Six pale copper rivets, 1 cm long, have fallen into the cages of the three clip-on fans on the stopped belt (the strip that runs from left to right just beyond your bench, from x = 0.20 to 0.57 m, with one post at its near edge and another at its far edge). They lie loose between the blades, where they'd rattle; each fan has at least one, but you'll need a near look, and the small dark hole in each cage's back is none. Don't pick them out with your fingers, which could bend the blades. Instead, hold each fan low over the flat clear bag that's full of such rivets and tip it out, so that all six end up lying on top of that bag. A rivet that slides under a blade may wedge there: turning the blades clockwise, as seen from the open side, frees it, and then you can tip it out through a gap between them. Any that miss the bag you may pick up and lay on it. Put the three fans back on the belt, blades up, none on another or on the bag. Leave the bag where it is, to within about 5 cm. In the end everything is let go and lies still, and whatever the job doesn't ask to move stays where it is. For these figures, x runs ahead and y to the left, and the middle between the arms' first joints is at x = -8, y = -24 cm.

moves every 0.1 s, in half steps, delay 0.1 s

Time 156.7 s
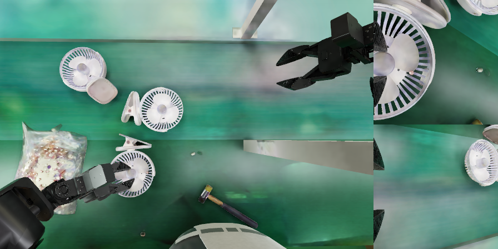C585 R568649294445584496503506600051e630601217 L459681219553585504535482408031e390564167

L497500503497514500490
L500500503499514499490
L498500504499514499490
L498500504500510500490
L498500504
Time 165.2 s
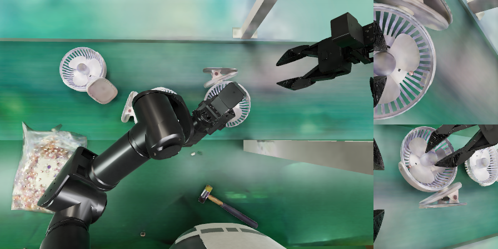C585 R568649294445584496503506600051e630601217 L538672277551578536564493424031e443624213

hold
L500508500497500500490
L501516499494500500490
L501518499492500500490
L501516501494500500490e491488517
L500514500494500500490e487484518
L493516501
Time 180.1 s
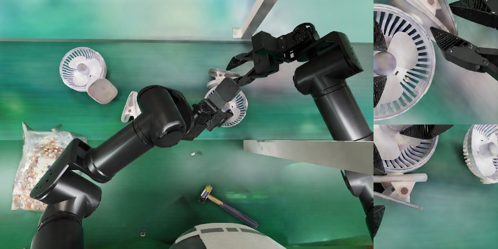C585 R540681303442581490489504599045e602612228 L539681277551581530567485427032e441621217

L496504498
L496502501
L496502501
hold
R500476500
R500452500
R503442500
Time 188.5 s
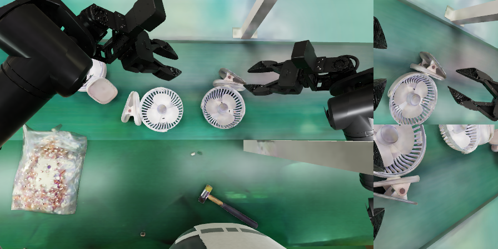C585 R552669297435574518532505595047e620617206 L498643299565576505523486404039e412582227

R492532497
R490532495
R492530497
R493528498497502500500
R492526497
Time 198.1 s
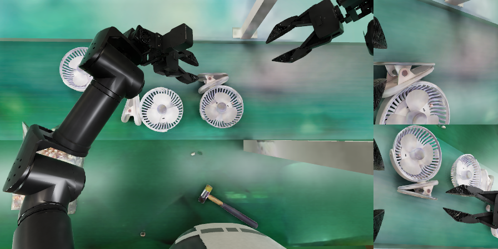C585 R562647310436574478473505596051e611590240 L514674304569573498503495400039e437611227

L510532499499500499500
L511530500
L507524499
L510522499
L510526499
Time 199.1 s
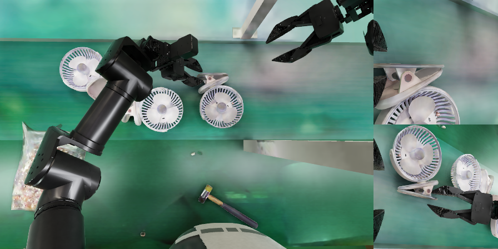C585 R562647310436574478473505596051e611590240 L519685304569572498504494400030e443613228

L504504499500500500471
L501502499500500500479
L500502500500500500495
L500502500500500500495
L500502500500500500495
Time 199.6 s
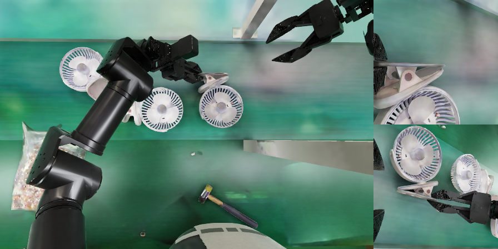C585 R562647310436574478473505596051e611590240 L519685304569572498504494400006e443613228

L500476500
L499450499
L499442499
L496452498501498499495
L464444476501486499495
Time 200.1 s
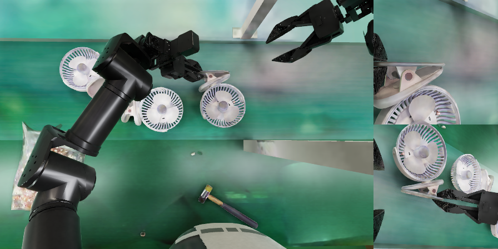C585 R562647310436574478473505596051e611590240 L518678303569573498505493400005e437612224

L438426457501476499495
L419418447501472499495
L421416445503470500495
L428426450503474500495
L439434456503478500495
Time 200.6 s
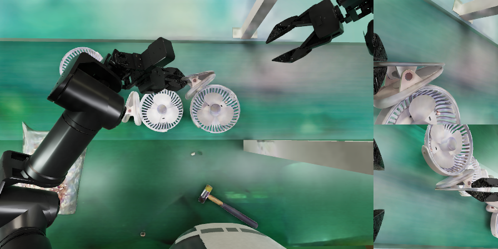C585 R562647310436574478473505596051e611590240 L500660291567573515530493405005e420612210

L444440462501480499495
L444442462501480499495
L464462479503488500495
L489482494
L501496499
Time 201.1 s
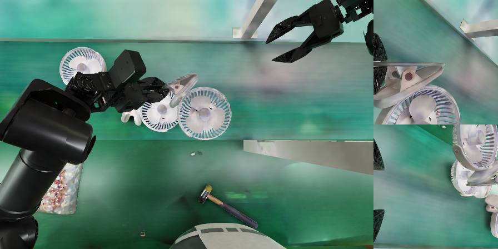C585 R562647310436574478473505596051e611590240 L490651284564573525542493410005e412611199

hold
L501496501
L501494501
L501496501
hold
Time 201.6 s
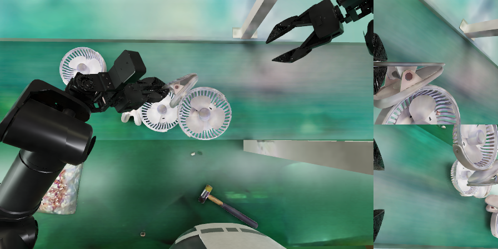C585 R562647310436574478473505596051e611590240 L490651284564573525542494410005e413611198

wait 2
L500498500501498499496e503504494
L496494501503494497495e509516483
L487492504507490496495e521532467
L472490502509482495495e530542447
L448492500510472496495e536548427
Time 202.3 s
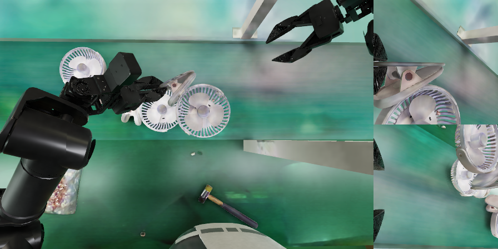C585 R562647310436574478473505596051e611590240 L487649285563570533548497412005e416616191

L414496493509462497495e544548409
L376504477506454500495e550544390
L339514455501444507495e554534374
L308520423497436514495e556518364
L289520388494434520495e558502357
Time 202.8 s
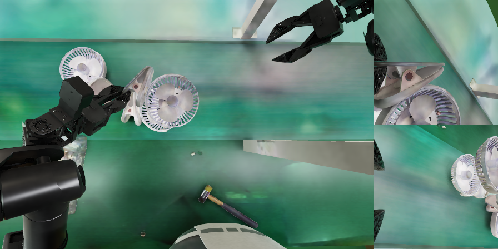C585 R562647310436574478473505596051e611590240 L452650278539571559580505441005e428624166

L283516355489434524495e558484357
L292506333485438528495e556470370
L318490328482444531495e550462387
L354478340484452529495e542460408
L397474371488466522495e534464429
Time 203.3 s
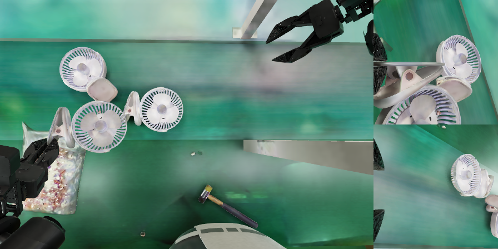C585 R562647310436574478473505596051e611590240 L404649240488581558596524485005e439620139

L439480418491480514495e524476455
L473490462496492507495e510488482
L495498491
L497500497
L496500496
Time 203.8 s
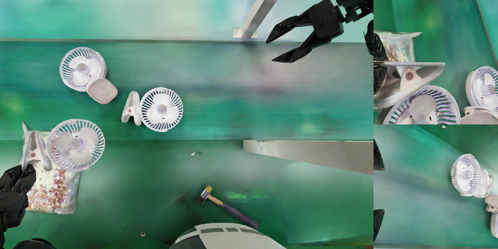C585 R562647310436574478473505596051e611590240 L397647230480582553595529491006e443616131

L496500496
L496500496
hold
L460506461491488514495e503484480
L379508369470468547495e509448442
L334486296454458574495e514414415
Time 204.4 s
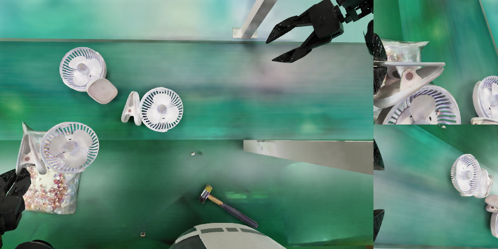C585 R562647310436574478473505596051e611590240 L384646220460581544589545499005e443612128

L375470318457468562495e512420428
L453484412478488526495e505460468
L495502480494498503495
hold
hold
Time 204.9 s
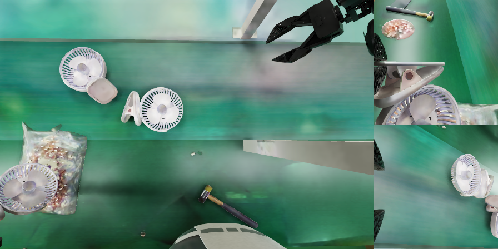C585 R562647310436574478473505596051e611590240 L369643197435573522575567501005e445601117

hold
hold
L503492511491510511495
L508484523485522522495
L516488532482528525495e496476487
L518490527481526524495
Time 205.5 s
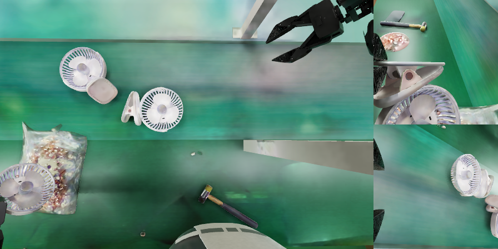C585 R562647310436574478473505596051e611590240 L369639201428565525564576487005e443598116

L516492526482524522495
L516494523484524524495e496478490
L512498516488516517495e503488492
L518502508491516517495
L522496509492520524495
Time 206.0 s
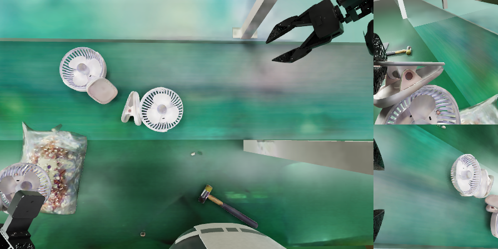C585 R562647310436574478473505596051e611590240 L372635207421552532543584468005e442592113

L520504501493512515495
L520506501493514515495e492474491
L522498506494520525495e488466490
L521504502494514517495
L523508501494514517495
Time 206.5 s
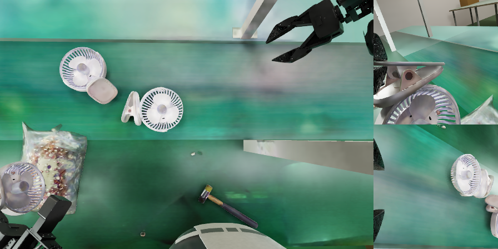C585 R562647310436574478473505596051e611590240 L378634208418540541522588459006e443586110

L525496506495520527495
L520506498494514517495e486484500
L520514492495512518496e484486501
L525506501498520527495
L523514495497514517495
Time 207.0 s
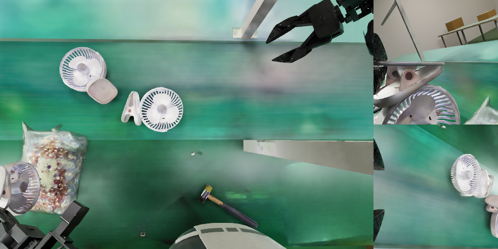C585 R562647310436574478473505596051e611590240 L383633210419522554495590456005e442583109

L520514492497512517495
L524508494499518525495
L519512491497514520495e494500503
L517514489497514520495e493504504
L526508495501520527495
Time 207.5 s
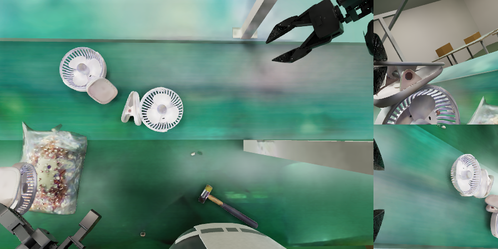C585 R562647310436574478473505596051e611590240 L388634209424508564473586457005e443582109

L519514493499514520495
L512516486502512517495
L513514482508516520495
L508516479507514519495e494512505
L505516479507514519495e491516508
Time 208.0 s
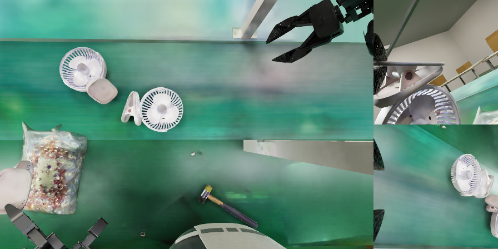C585 R562647310436574478473505596051e611590240 L392638205433492574453581466005e444585109

L509516483508516520495
L506520480508514517495
L500512486505508511495
L498508486505508509495e486510508
L500508483510512510495e483512511
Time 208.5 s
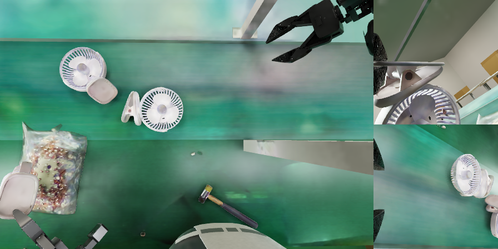C585 R562647310436574478473505596051e611590240 L394640201444479580439577478005e444589111

L502512484508514512495
L499510484508510509495
L497506489505506506495
L493504490506504503495
L490500490507504499495
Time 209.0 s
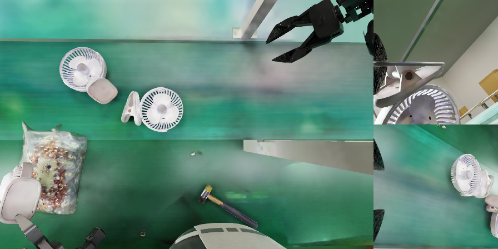C585 R562647310436574478473505596051e611590240 L395642199453470583433574489005e442591113

L489498488507504496495e487496504
L492498488506504497495e489496503
L493500493504506499495
L493500493506504497495
L493498493
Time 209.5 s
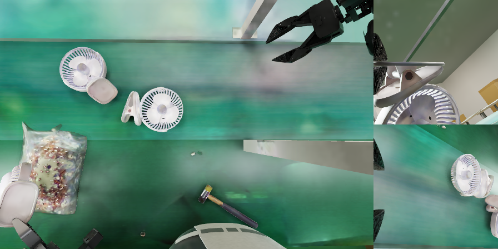C585 R562647310436574478473505596051e611590240 L393642196456467583436577496006e441591113

L495500494503502500495
L495500494504502499495
L492500494503502497495
L493498496504504499495
L493498493504504499495e509502497
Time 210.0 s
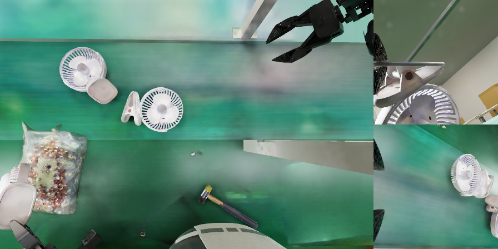C585 R562647310436574478473505596051e611590240 L391642195457465583437578500006e440591113

L493498493504502499495e511504497
L492498491504500499495
L493500493504502499495
L493500493504502499495
L495500494504502499495
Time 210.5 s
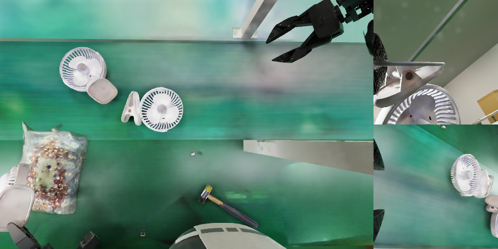C585 R562647310436574478473505596051e611590240 L390642194458463583439579504006e441591113

L497498497
Le509502497
Le509502497
L496500496
L497502497
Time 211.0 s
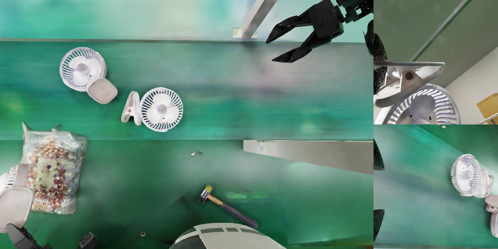C585 R562647310436574478473505596051e611590240 L390642193459462583439579506006e441592113

hold
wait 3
L497498500e500498500
L492496500503498494495e500498500
L486496500509494489495e500500500
L480494499513490485495e499502501
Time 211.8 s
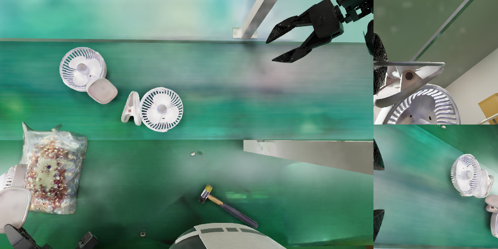C585 R562647310436574478473505596051e611590240 L388641193455462581442581506006e441592113

L476492501518486481495e499502501
L472490502520486475495e499500501
L469492502525484471495e496500501
L466494499528482468495e496502501
L470498501531482465495e497502503
